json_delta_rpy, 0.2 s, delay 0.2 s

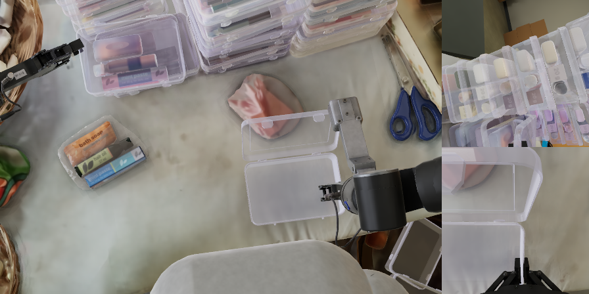R 212 -186 36, 16 -1 -99, -4 -100 0, 2. L 493 204 143, 39 -89 -24, -15 -32 93, 11. Camera 108 35 1142, 18 -3 -98, -17 -99 0

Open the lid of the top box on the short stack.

{"right": {"position": {"x": 3.6, "y": -3.2, "z": -4.4}, "rotation": {"roll": 0.3, "pitch": 0.0, "yaw": 0.9}, "grip": 0.00}, "left": {"position": {"x": -10.0, "y": -1.4, "z": 24.8}, "rotation": {"roll": -0.2, "pitch": 0.0, "yaw": 0.2}, "grip": 0.61}}
